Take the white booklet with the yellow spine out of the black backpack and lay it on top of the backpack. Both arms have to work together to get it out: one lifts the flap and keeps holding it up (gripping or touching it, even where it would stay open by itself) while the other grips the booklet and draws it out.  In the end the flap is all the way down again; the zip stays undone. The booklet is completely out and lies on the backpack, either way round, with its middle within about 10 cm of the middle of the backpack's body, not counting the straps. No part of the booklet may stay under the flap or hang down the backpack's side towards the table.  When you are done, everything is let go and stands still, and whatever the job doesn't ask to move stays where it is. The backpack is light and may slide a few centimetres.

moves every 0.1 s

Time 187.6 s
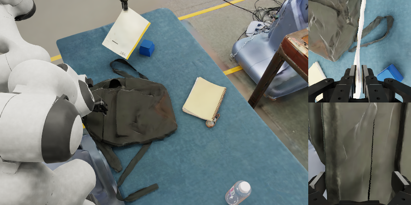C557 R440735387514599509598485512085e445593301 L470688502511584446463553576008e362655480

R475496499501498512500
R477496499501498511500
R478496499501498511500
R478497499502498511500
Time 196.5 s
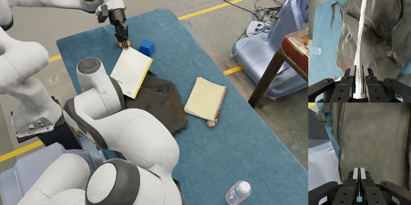C557 R451725386494599511599505513002e497623276 L471712462528555422459581543008e341664473

R505485473499495503499 L503501458489496494493
R504484473499494503499 L502504460491497494493
R508481472499494502499 L502507457491498494493
R502485476499495503499 L502503463492498495493e490501494
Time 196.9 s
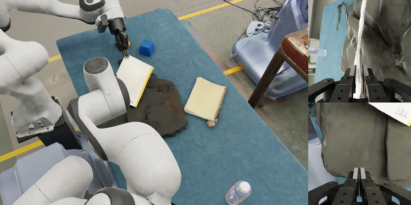C557 R461720381498599511599501513002e495625264 L472717454530550419461584537008e339666472

R503484476499495503499 L502503461491498494493e491502495
R504485475499494503499 L503503461491498494493
R508483474499494503499 L501507458492498495493
R501486479500494503499 L500504464493499496493
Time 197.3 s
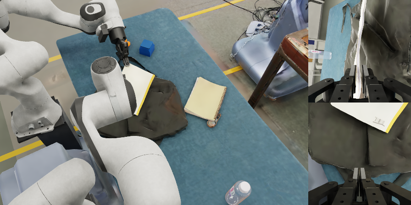C557 R471714376501599510599498512002e493628255 L472722446532544416463587532008e338667472

R503485480500494503499 L500504465493499496493e494500497
R505484480500494503499 L501504467493498495493e495501497
R509482479500494502499 L502507466493498495493
R503485483500494503499 L501504470494499496493
